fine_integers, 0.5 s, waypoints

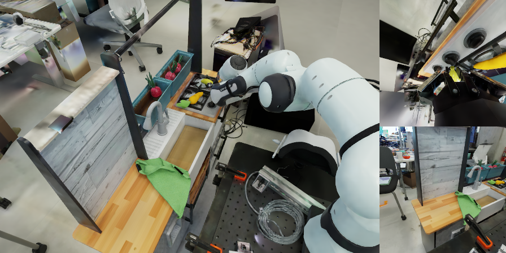R 568 -635 58, 37 -42 -83, 75 66 0, 27. Camera 245 361 914, 29 -60 -74, -90 -43 0
56752,-63504,5814,10582,23618,-3237,2723

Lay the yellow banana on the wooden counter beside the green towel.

58040,-64016,4691,10240,23266,-3359,2825
